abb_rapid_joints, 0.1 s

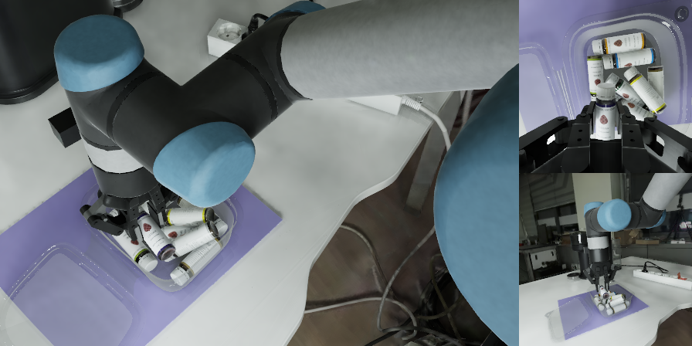R joints -182 -67 108 -131 -90 9, 563 115 95, -1 0 -100, -19 -98 0, 22. Camera 185 340 812, 37 -43 -83, -76 -66 0
MoveAbsJ [-182.0,-66.5,108.1,-130.6,-89.9,8.7], vmax, fine, tool0;
g_MoveTo 22.2;

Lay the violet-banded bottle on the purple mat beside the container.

MoveAbsJ [-182.1,-67.3,107.6,-130.0,-89.9,8.7], vmax, fine, tool0;
g_MoveTo 0.0;
